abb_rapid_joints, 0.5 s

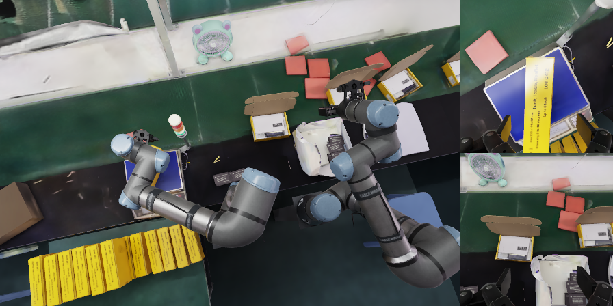R joints -72 -53 -112 -77 82 15, 373 -281 517, 48 1 -88, 1 -100 -1, 87. L joints -34 -85 -113 -70 88 84, 367 507 306, 4 1 -100, -47 -88 -3, 88. Camera 30 210 1485, 24 -6 -97, -21 -98 1
T_ROB_R: MoveAbsJ [-72.3,-53.3,-112.1,-77.0,82.4,14.6], vmax, fine, tool0;
T_ROB_R: g_MoveTo 87.0;
T_ROB_L: MoveAbsJ [-34.2,-84.6,-113.0,-70.5,88.2,83.6], vmax, fine, tool0;
T_ROB_L: g_MoveTo 87.6;

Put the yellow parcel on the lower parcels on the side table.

T_ROB_R: g_MoveTo 87.6;
T_ROB_L: MoveAbsJ [-33.0,-88.0,-113.1,-68.9,90.3,87.7], vmax, fine, tool0;
